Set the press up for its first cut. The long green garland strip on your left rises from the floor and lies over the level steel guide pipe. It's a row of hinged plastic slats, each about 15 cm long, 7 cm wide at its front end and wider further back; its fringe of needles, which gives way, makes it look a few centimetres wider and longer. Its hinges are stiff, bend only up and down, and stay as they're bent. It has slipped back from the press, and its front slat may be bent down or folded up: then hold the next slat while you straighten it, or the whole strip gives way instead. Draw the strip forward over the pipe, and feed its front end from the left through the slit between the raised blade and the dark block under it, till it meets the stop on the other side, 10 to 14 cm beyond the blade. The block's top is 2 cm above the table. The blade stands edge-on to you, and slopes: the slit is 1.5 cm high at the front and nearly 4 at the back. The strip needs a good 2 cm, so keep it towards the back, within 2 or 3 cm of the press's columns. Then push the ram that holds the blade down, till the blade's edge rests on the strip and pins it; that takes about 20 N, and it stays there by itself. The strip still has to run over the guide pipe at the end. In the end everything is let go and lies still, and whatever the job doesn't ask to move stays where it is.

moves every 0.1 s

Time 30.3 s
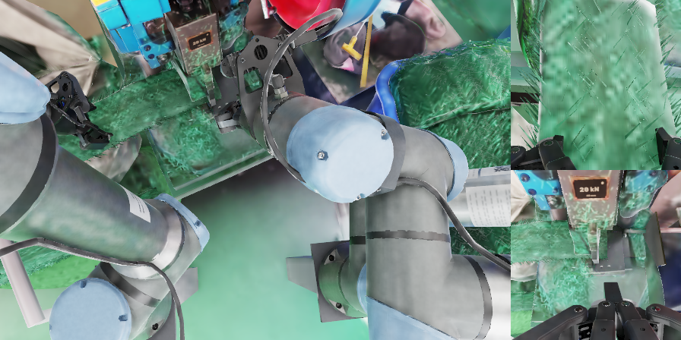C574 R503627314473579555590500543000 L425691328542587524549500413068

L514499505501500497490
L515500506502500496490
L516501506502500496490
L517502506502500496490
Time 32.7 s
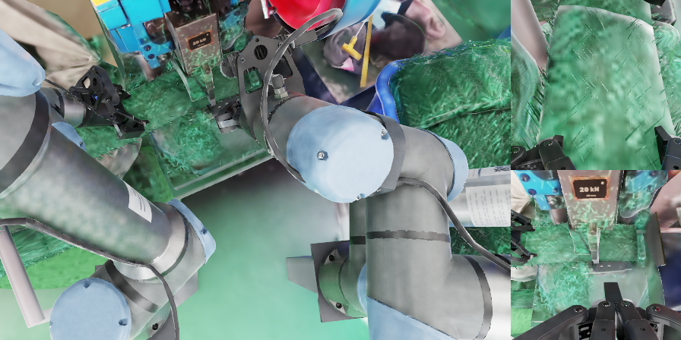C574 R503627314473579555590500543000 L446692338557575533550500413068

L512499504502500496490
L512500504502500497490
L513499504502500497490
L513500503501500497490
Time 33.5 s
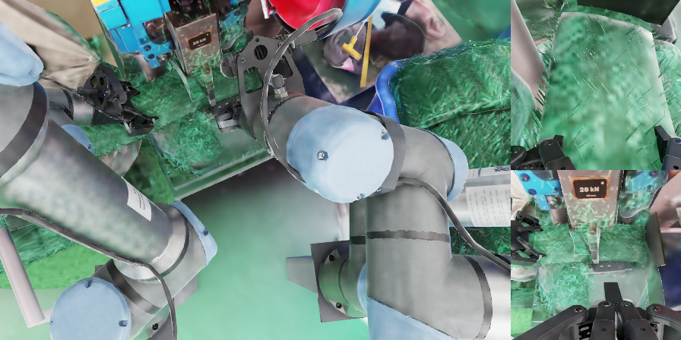C574 R503627314473579555590500543000 L451692340561571536550501413068

L512499504501500497490
L512500503501500497490
L511499503502500497490
L511500503502500496490
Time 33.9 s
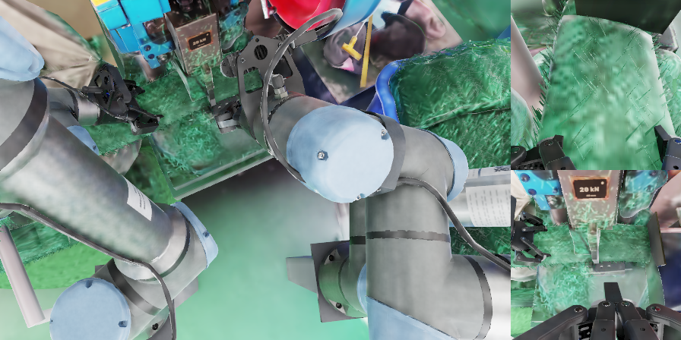C574 R503627314473579555590500543000 L454692342563569537550501414068

L511499503501500496490
L512500504501500496490
L512499504501500497490
L511499504502500497490
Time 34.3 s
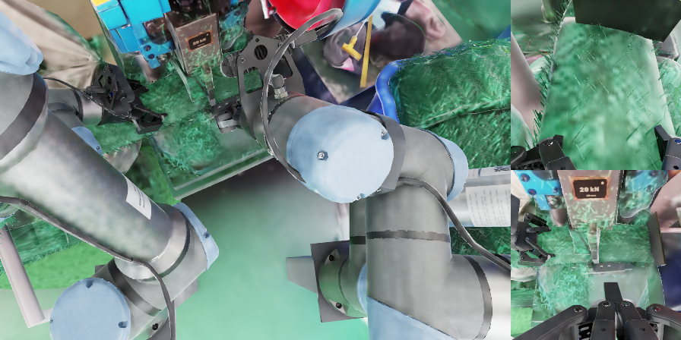C574 R503627314473579555590500543000 L457692343564566538550501414068

L509498503
L508499501
L506499500
L505500500
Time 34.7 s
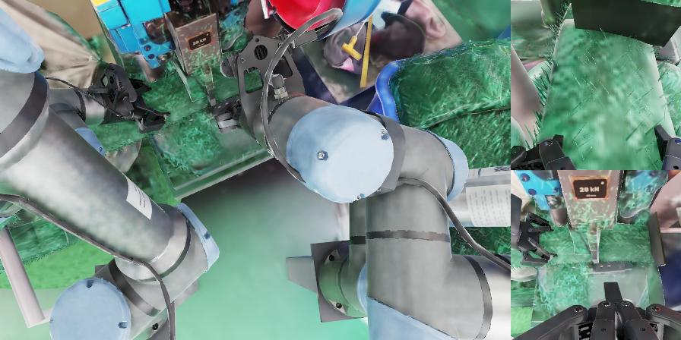C574 R503627314473579555590500543000 L458692344565566539550501414068

L504499500
L504499500
L504499500
L504499500
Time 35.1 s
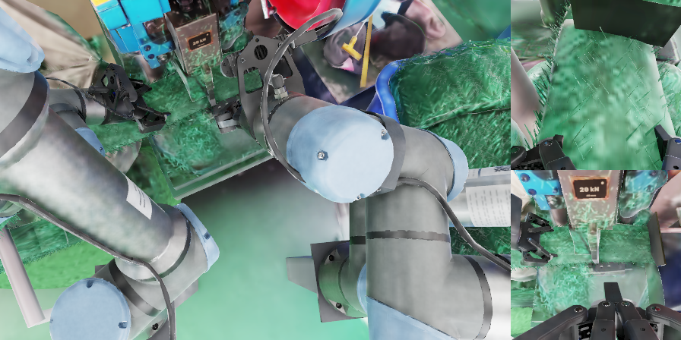C574 R503627314473579555590500543000 L458692344565565538550501414068

L504499500
L504499500
L504499500
L504499500
R496494506503500501500 L503499500500500498515
R492489511505500503500 L502499499500500498515
R485479523511500505500 L500495498500500498515
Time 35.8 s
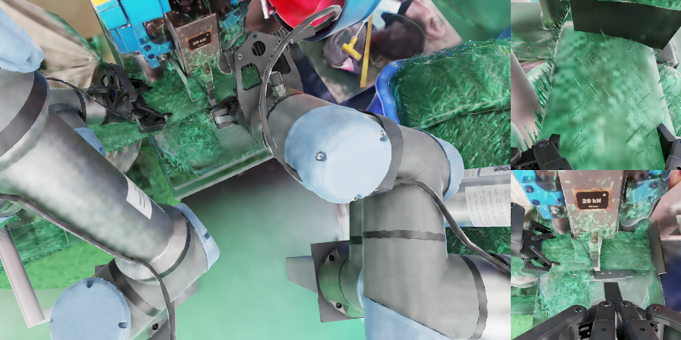C574 R501624317471576559590501543000 L458692344566565538550500414078

R480474530515500507500 L496492497500500500509
R478470535518500508500 L492482495
R478470534517500508500 L489476494
R480474533515501507500 L481469487500501502500
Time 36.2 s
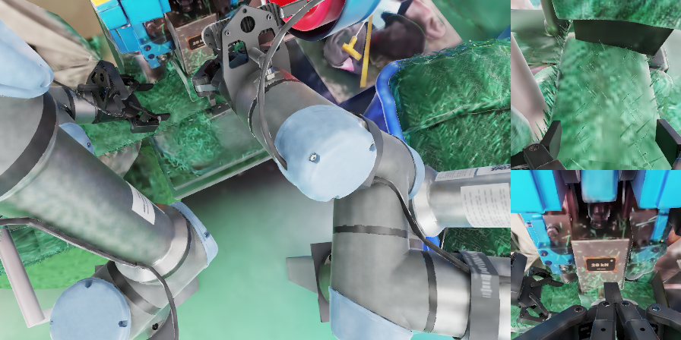C574 R492613329464558573590501544000 L455686341566565538550500414083

R481479532513501505500 L475468482499501503500
R485490528508501503500 L468466475498501505500
R488498524503500501500 L466466473497501505500
R491503521 L465466472497501506500
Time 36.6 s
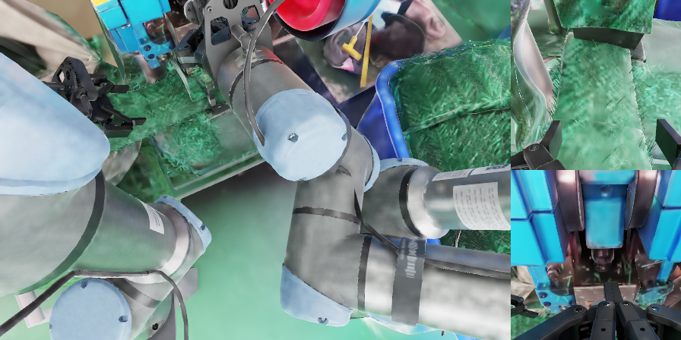C574 R487610339463550578590500543000 L444673332563570535549500413083

R491502520 L466468473498501505500
R493502517 L472474477498501505500
R494501514 L477478481499501504500
R496501509 L486485488
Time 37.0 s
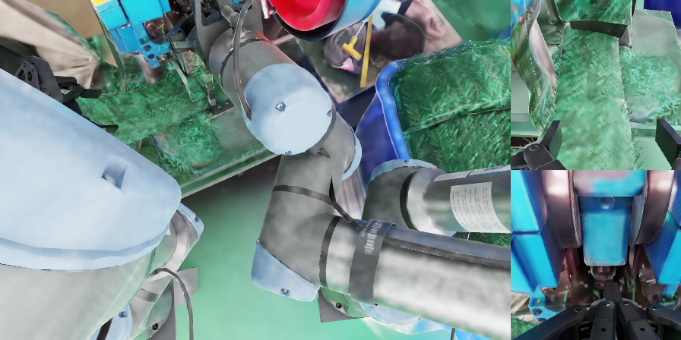C574 R484611344463550578590500543000 L435665325559574532548500412083

R497500506 L490490492499500501500
R499500502 L496496497
L498498499
hold
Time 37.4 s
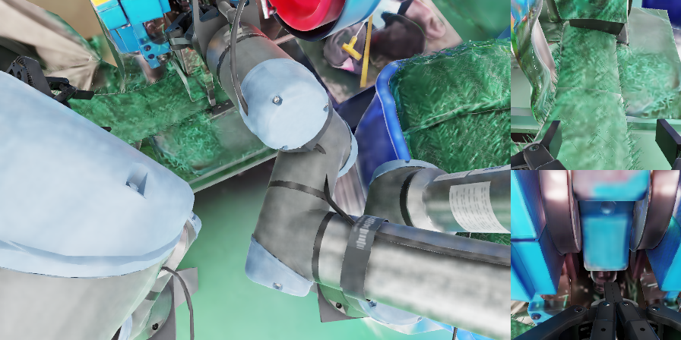C574 R484611345463550578590500543000 L433662323559574532548500412083

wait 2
R500502501
R500504501
R500506500
R501506500
R500506500
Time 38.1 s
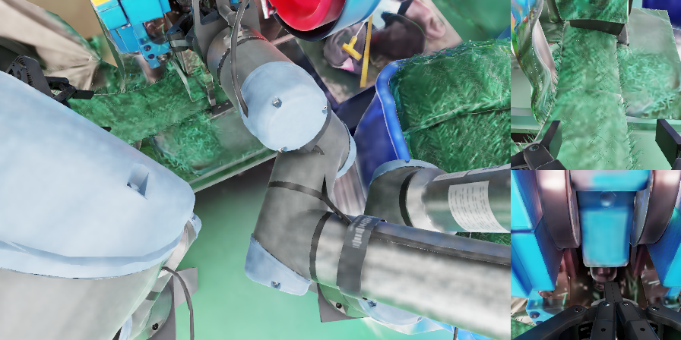C574 R484612345462550578590501543000 L433662323559574532548500412083

R500506500
R500506500
R501507499
R501506499
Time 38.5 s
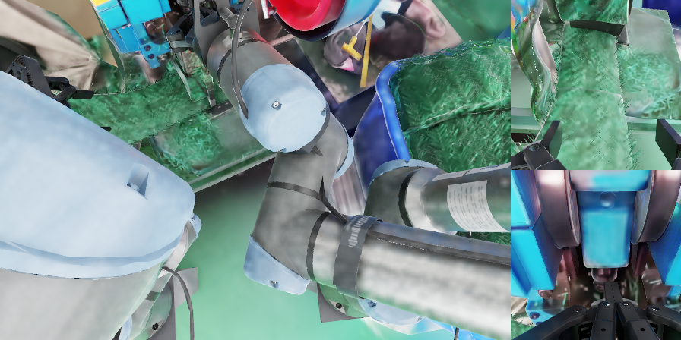C574 R483613346462550578590501543000 L433662323559574532548500412083

R501506499
R500506500
R500506500
R501506500
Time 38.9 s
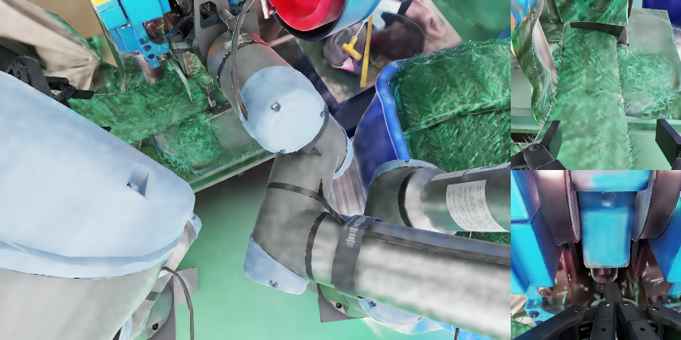C574 R483613346462550578590501543000 L433662323559574532548500412083

R501506499
R501506499
R501507499
R501507500
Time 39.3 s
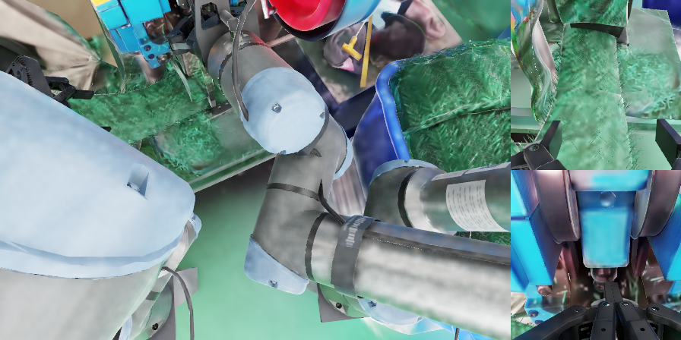C574 R483614345462549578590501543000 L433662323559574532548500412083

R501507500
R501507500
R501507499
R501507499
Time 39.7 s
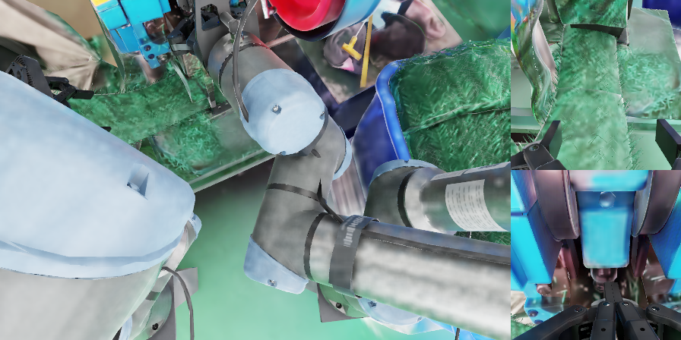C574 R483614346462549578590502543000 L433662323559574532548500412083

R501508499
R501508499
R501509499
R500500500500500500500
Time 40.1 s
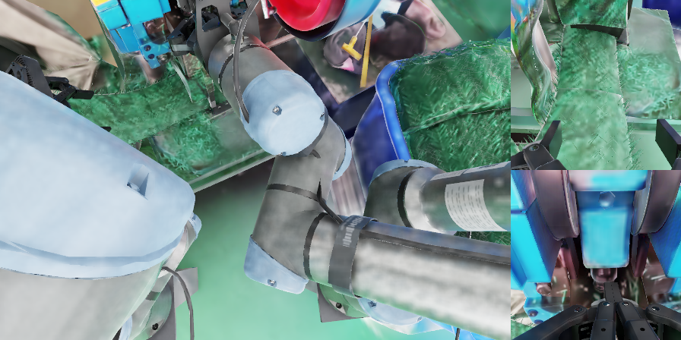C574 R483615346462549578590502543000 L433662323559574532548500412083

hold
hold
hold
hold
R501498497
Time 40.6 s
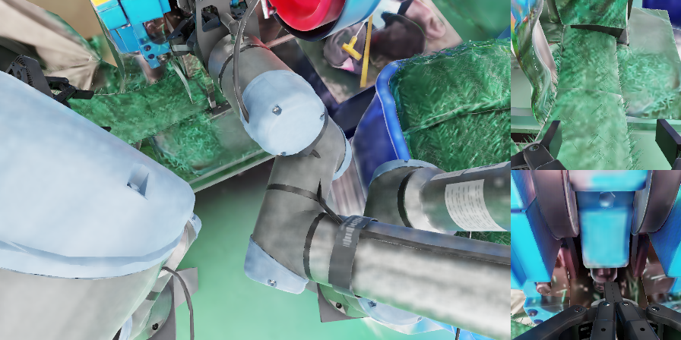C574 R483615346462549578590502543000 L433662323559574532548500412083

R502496495
R508494483499500499500
R513494474498500499500
R517495464497500498500
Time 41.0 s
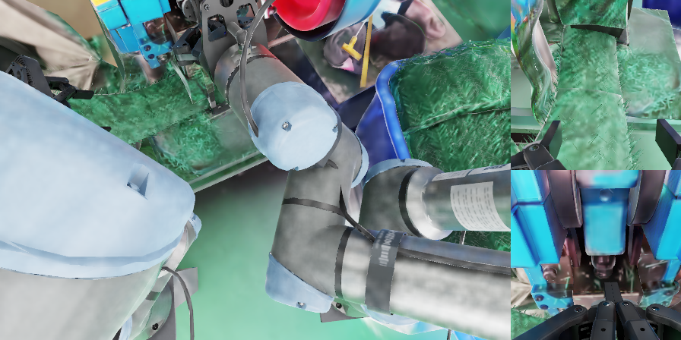C574 R487613339462551577590501543000 L433662323559574532548500412083

R518497462496500498500
R516499466496500497500
R514499472497500498500
R509499483
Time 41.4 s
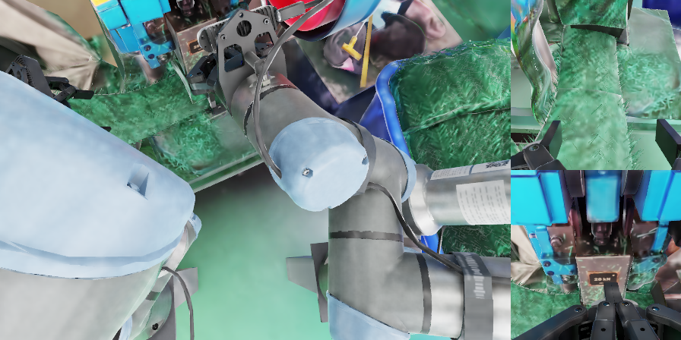C574 R492612327464556575590500543000 L433662323559574532548500412083

R506498488
R502500495
R501501498
hold
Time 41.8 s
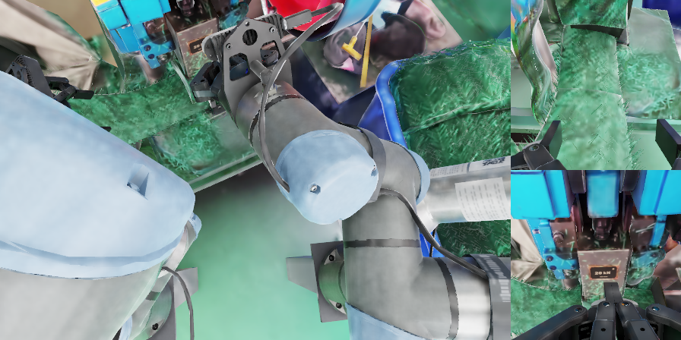C574 R493612325464556575590501543000 L433662323559574532548500412083

hold
hold
hold
hold
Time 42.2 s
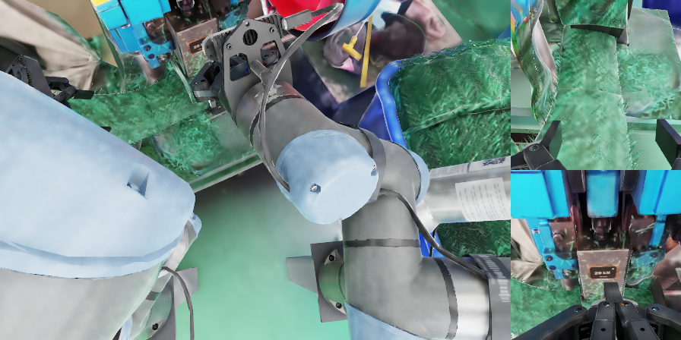C574 R493612325464556575590500543000 L433662323559574532548500412083

hold
hold
hold
hold
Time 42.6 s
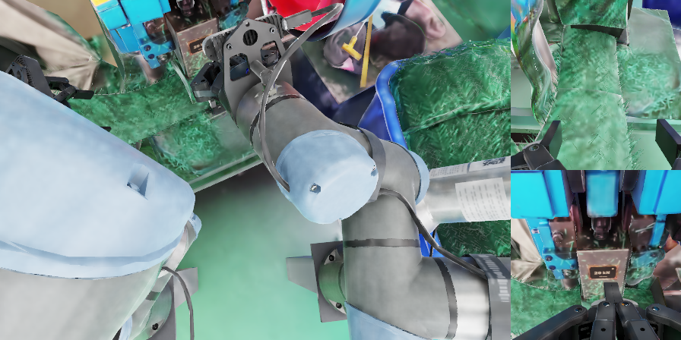C574 R493612325464556575590500543000 L433662323559574532548500412083

hold
hold
hold
hold
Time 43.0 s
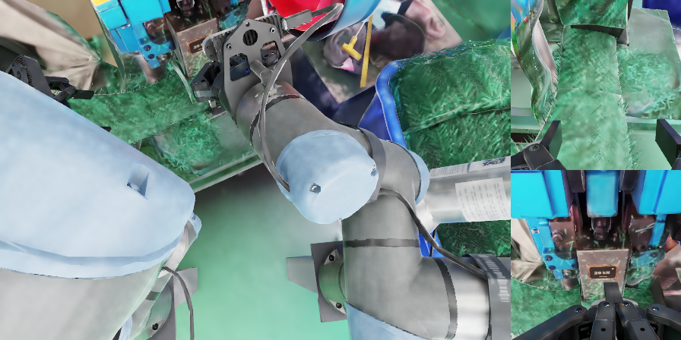C574 R493612325464556575590500543000 L433662323559574532548500412083

done
